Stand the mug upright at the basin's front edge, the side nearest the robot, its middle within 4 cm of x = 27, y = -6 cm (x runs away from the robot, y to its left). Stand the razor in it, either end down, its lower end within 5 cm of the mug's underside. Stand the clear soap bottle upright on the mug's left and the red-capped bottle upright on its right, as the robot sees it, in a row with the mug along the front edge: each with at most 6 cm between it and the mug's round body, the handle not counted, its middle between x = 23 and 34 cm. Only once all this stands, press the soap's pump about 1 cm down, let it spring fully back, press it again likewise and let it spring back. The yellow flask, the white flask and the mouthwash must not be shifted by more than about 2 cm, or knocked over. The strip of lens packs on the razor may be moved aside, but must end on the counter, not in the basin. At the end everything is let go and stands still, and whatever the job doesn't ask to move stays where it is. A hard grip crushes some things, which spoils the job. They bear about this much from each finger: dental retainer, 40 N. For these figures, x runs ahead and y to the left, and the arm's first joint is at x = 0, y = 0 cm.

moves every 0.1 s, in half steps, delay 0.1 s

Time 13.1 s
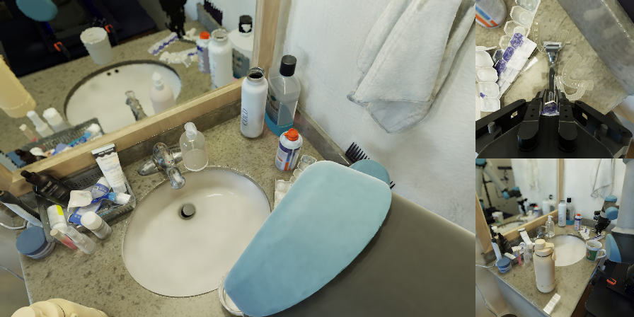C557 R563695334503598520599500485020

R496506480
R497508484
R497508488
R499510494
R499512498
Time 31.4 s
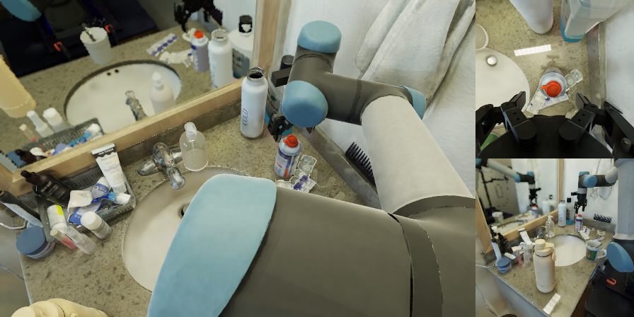C557 R537660371500600501594500535085

R503576503
R503586501
R503588501
R502574499
R502558499
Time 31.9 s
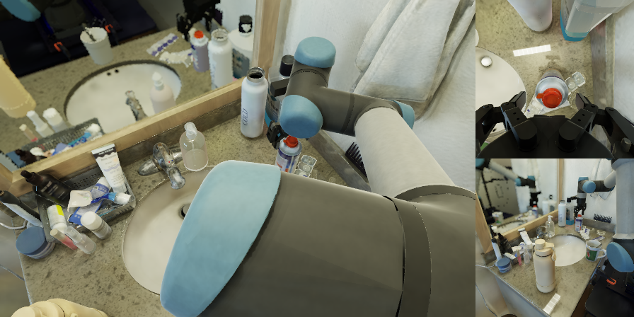C557 R537669372500600501594500535085

R501540497498498501460
R501526497498498501460
R501516497498500501460
R501510497
R501506497498500501460
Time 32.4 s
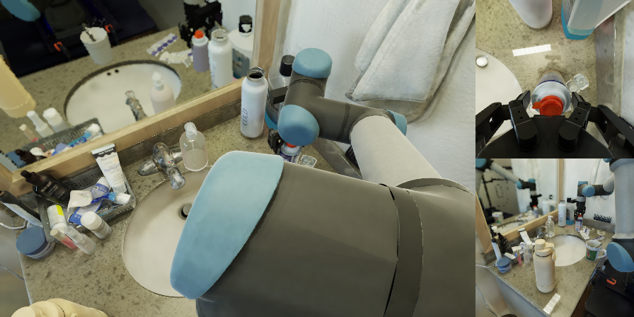C557 R537675372500600500594500535063

R501504497498500501460
R501500493498500501460
R501500493498500501460
R501500493498500501460
R501500493
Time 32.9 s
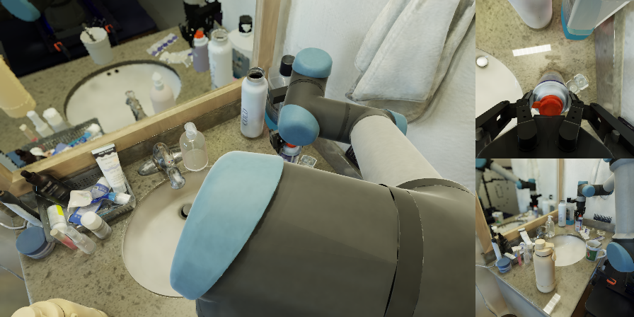C557 R537675372500600500594500535054

R499488494
R499474494
R499444487
R497412484
R494406457500498500490
R489410430502494499490
R483436385502490499490
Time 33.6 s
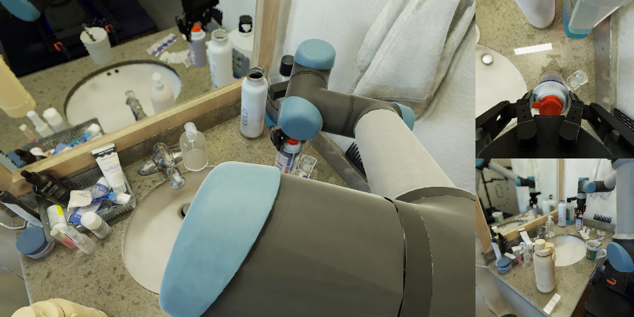C557 R536667369499600499593501536054

R479460346502488499490
R473480313502486499490
R471492292502484499490
R470500282502484499490
R470504275502482499490
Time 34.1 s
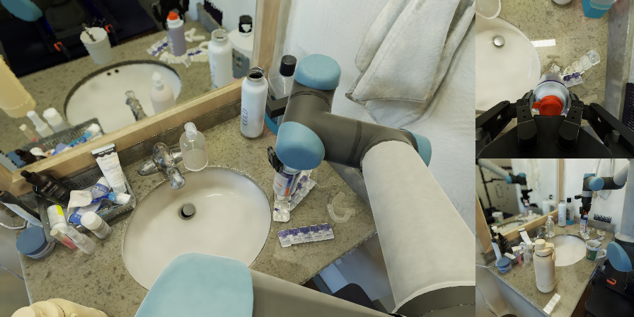C557 R533662347500600500591500541054

R468506272502482499490
R468508272502482499490
R468514282502484499490
R471520292500484500490
R476536334500488500490
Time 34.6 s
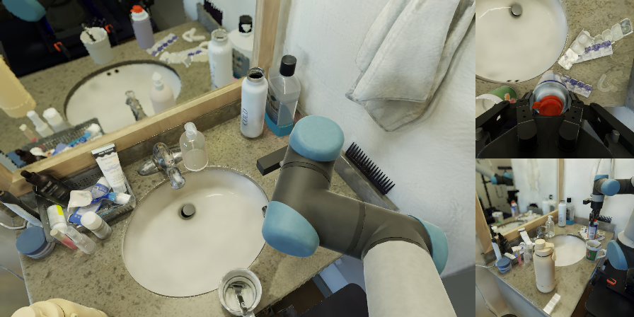C557 R528663313500600500587500550054

R481550371500490500490
R487554414
R491556445
R495546469
R499538483
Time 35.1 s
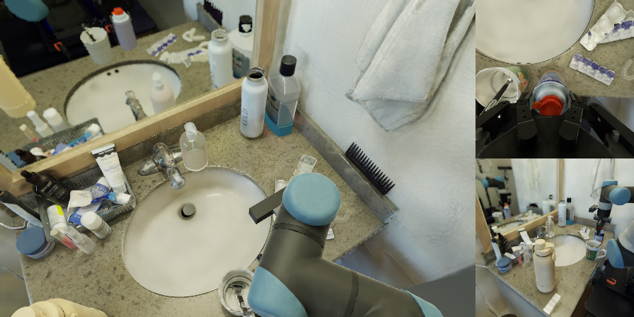C557 R525670295500600500584500554054

R500524491
R500516496
R501508497
R501504497
hold
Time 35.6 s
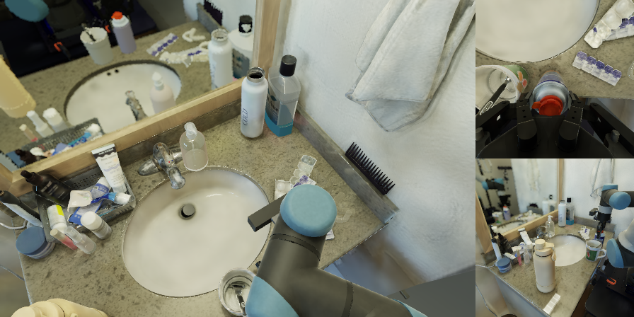C557 R525673293500600500584500554054

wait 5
R501502502
R501506502
R501506502500500500527
R500508500500500500527
R500506500500500500527
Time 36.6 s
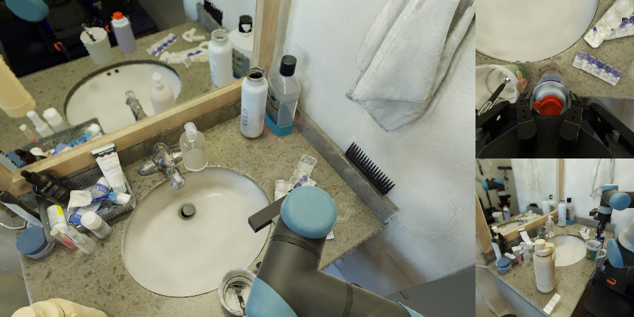C557 R525674293500600501584500554054

R498504501500500500527
R498504501500500500522
R498502501500500500507
hold
hold
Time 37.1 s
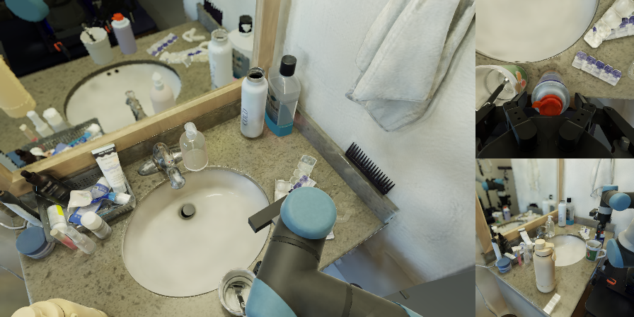C557 R525674294500600501584499554081

R499490498
R499478498
R499444498
R498412501
R489394520501498502500
R477386538
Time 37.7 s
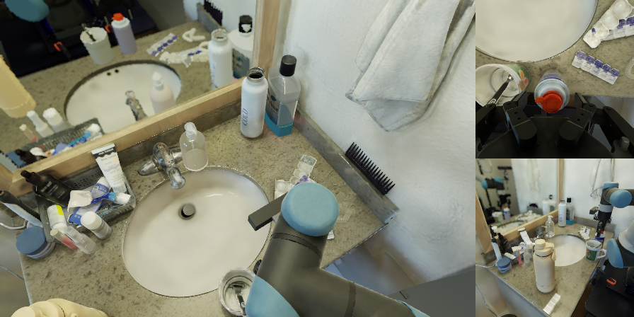C557 R525670293500600500584500554081

R453396577506496504490
R430408609507492506490
R410420639509490507482
R397428660510488509482
R388436673513488510483
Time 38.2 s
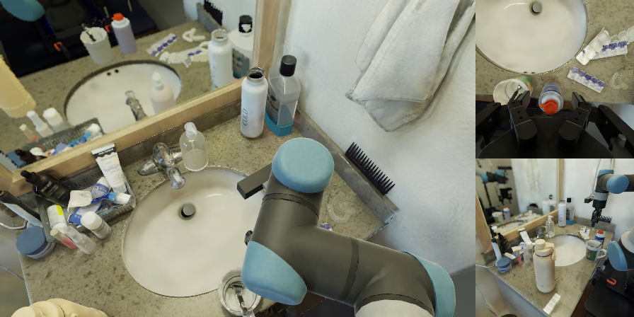C557 R519656303498600502583500556071

R383442682513488510484
R378452686513488510489
R377460689513488510490
R376472691512488508500
R376480691512488508500
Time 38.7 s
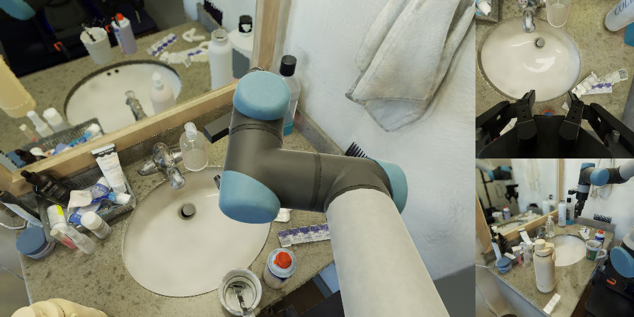C557 R501648332492599508579501561054

R376490691510488509500
R376496691510490509500
R385508677509490507500
R395516664509492507500
R413522632506494504500
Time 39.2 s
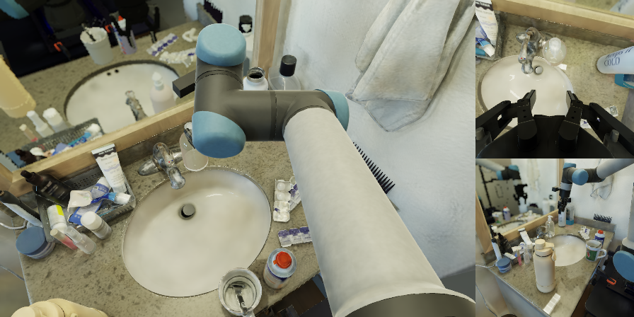C557 R483647360488598513575501566052

R432526604506496504500
R451524574
R468520551
R479514533
R489506520
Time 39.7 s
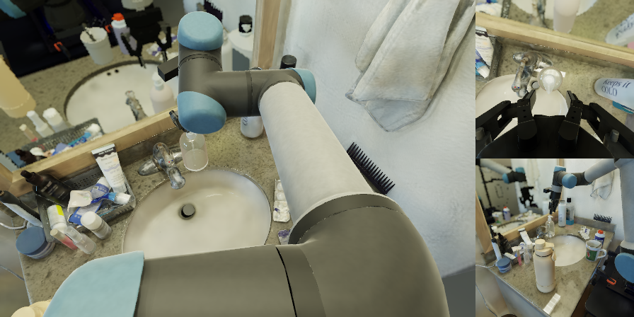C557 R473651374486598515574500567052

R494502511
R497498508
R498498505
R497496503
R499496503
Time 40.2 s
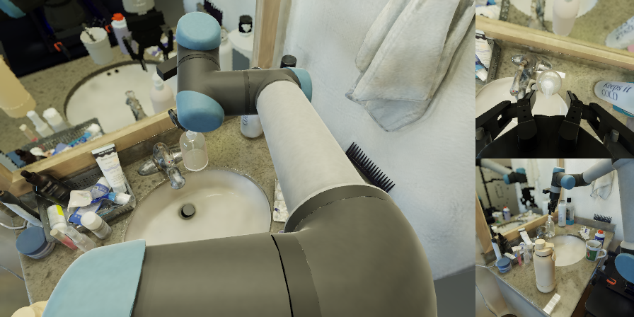C557 R473652376486598515574500567052

hold
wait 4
R495510498
R489520496
R486542497497502499500
R481562497
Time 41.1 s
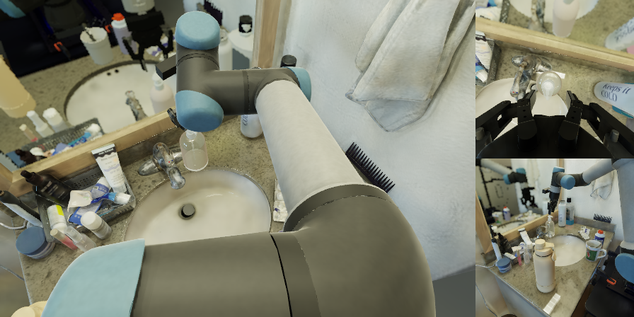C557 R472651377486598516574500567052

R483572501
R484576503
R488566503
R493554503
R496538502500500500460
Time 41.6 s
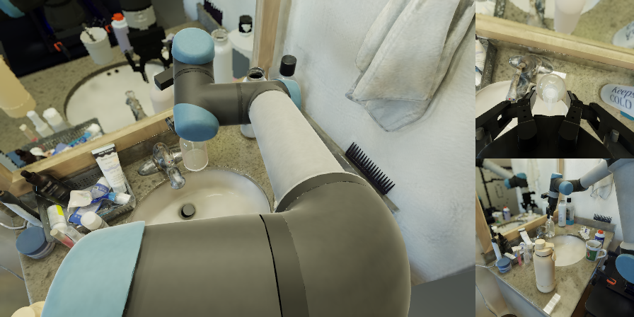C557 R469661377486598515574500567052

R497526499500500500460
R499518498500500500460
R498512496
R498508496500500500463
R500508496500500500474
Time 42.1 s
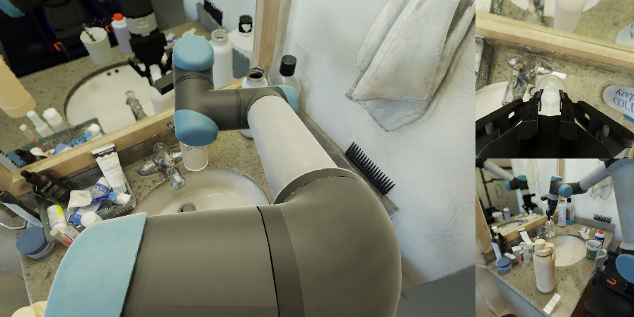C557 R469664378486598516574500567026

R500508496497500499474
R500506496497500499474
R500506496
R500506496
R500506496
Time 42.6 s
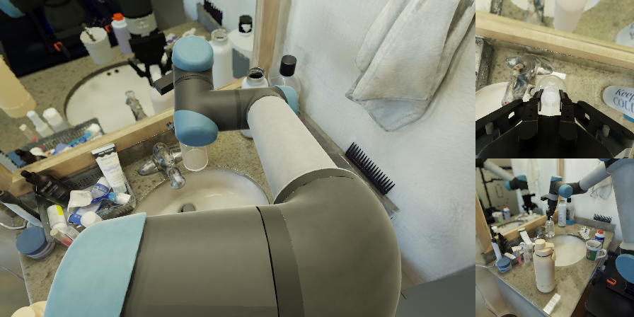C557 R469664378486598516574500567026

R500508496
R500494496
R501482493
R512458477498512501490
R521436463500522500490
R543436433500544500490
R562446407502564499490
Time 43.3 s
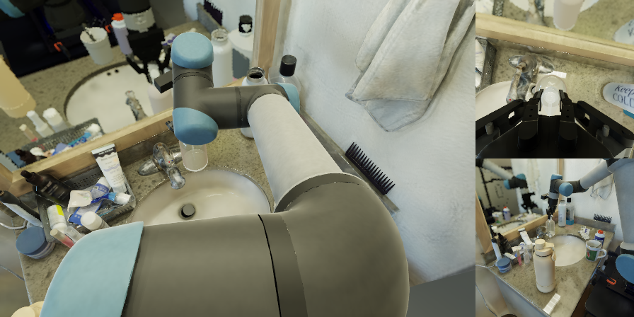C557 R469660375486598516577500564026

R575462382502580499490
R581474365502592499490
R570484350502600499490
R557488340502604499490
R537492334502608499490
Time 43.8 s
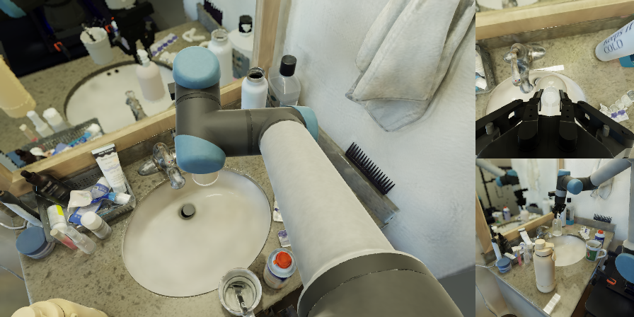C557 R479655358494598520596500529026

R521494332502608499490
R504494328502608499490
R492496327502608499490
R480496323500606500490
R473498322500606500490
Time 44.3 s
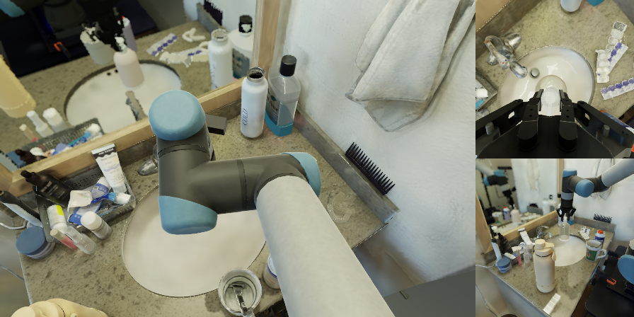C557 R481654333506598520596500473026

R468498322500606500490
R466498321500606500490
R469498319501604497490
R472498320501604497490
R482498318501604497490
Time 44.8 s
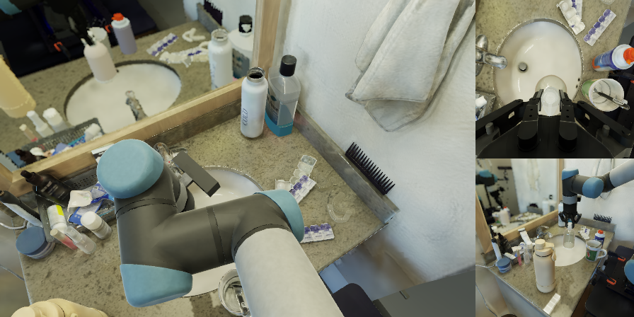C557 R476654307515598514568500427026

R490498317501604497490
R505502321500600500490
R516506327500596500490
R520524356500576500490
R521542382500558500490
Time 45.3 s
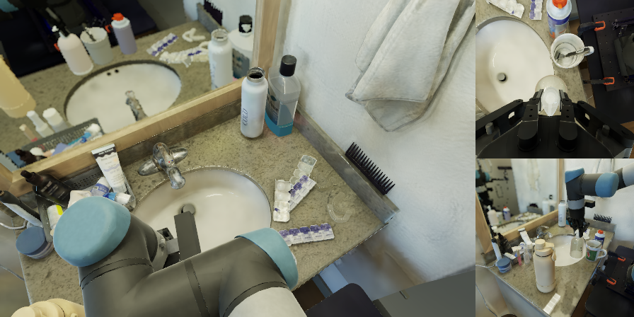C557 R475654280520598504522500402026

R515550419499538498490
R511556445499522498490
R505548467499512498490
R503540481
R502528490
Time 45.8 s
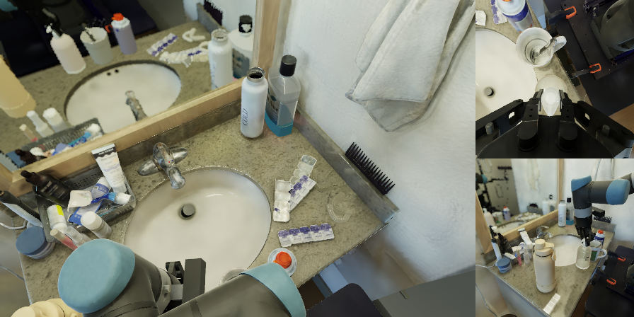C557 R477660269521598500502499400026

R502518495
R501510497
R501506497
hold
hold
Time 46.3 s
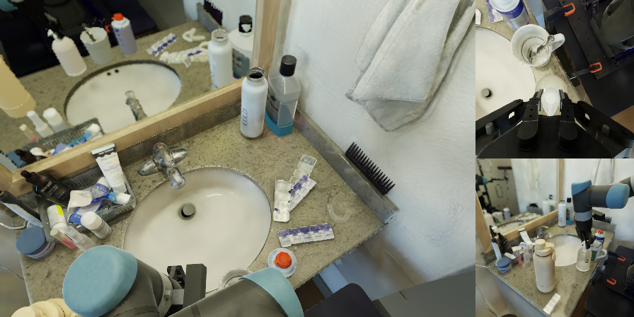C557 R477663267522598499501499400026

hold
hold
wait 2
R501500502500500500521
R501502502500500500521
R501502502500500500521
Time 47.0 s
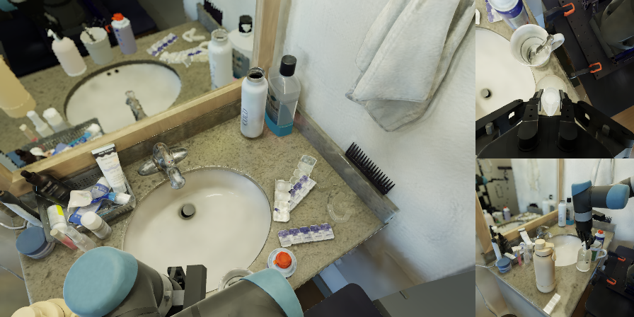C557 R477663267522598499501499400026

R500502500500500500521
R500502500500500500515
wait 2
R500490500
R500478500
R501450502
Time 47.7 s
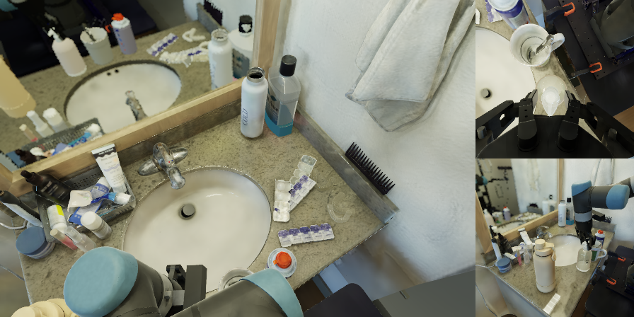C557 R477664267522598499501499400047

R501422502
R507420501502500490500
R512426502502500484500
R513446501503500481500
R513462501501500482500
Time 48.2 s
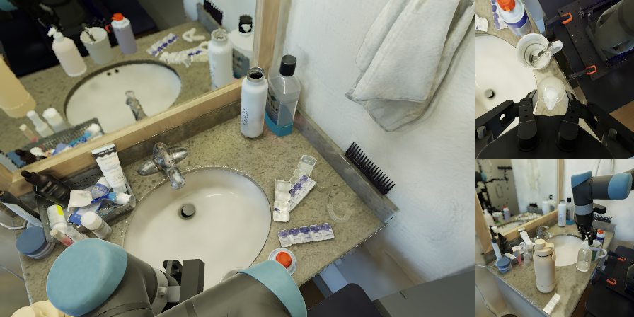C557 R478655267525597499501499400047

R510476502502500488460
R505486502501500493460
R503492501500500496460
R501494502
R498496501502500499468
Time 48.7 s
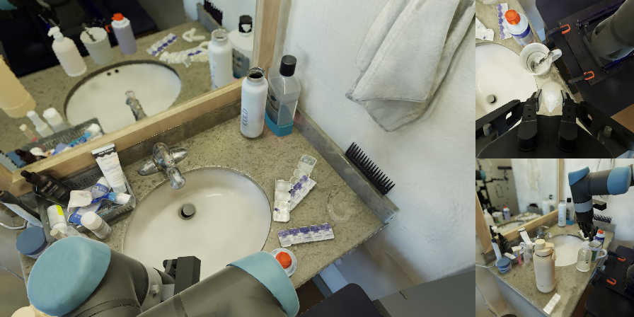C557 R479652267531595500500500400025

R498496501500500500483
R498498501500500500493
R498498501500500500493
hold
hold
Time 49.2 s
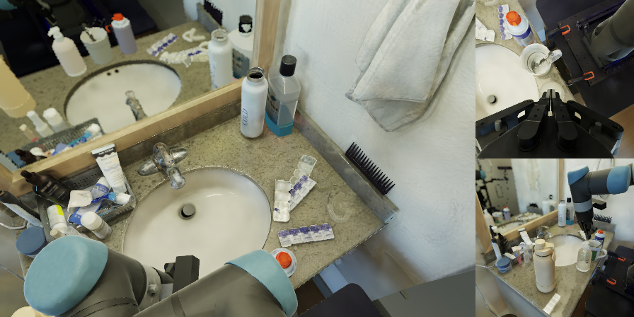C557 R479651267531595500500500400001

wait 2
R502508499
R502516499
R502524499
R501530497
R503532497
R503534497
R503530497
